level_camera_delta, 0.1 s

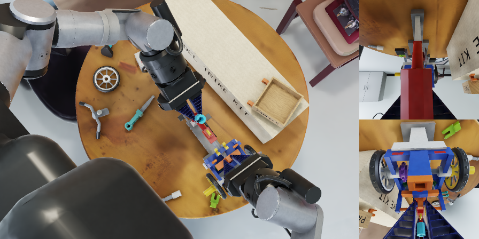R 124 1150 82, -28 89 37, -80 0 -59, 19. L 44 1146 192, 40 75 -53, 80 0 60, 13. Camera 1312, 0 99 16, 100 0 0

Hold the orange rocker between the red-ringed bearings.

R505487494500500500501 L505500493500500500487
